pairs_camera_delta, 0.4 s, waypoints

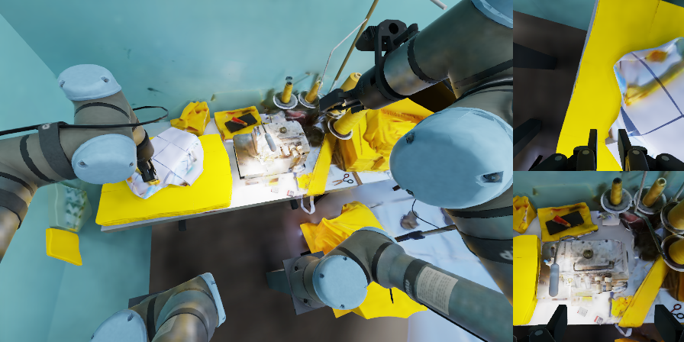R 204 -152 471, -19 3 98, 97 -12 19, 87. L -318 10 564, -16 50 85, -47 -80 38, 24. Camera 740, 10 -49 -86

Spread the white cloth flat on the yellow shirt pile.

R: position x=+0 y=+0 z=+0 rotation rx=+0.1 ry=+0.0 rz=+0.0 grip=-1 | L: position x=-6 y=-4 z=-23 rotation rx=-0.8 ry=+1.1 rz=+4.0 grip=+16
